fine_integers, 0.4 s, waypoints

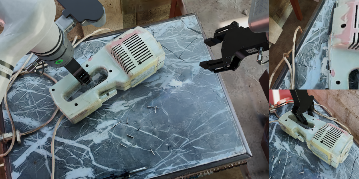R 403 -204 152, 31 53 -79, 87 -49 1, 45. L 470 45 60, 13 -15 -98, -89 -46 -5, 33. Camera 119 21 790, 36 -10 -93, -26 -96 0
40273,-20443,15206,-23322,-13639,-8033,4521,47048,4535,6009,26198,-15940,2934,3286

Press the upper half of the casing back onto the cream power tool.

40250,-20424,15205,-23325,-13637,-8037,4592,48130,5080,6076,26441,-15636,3208,1472
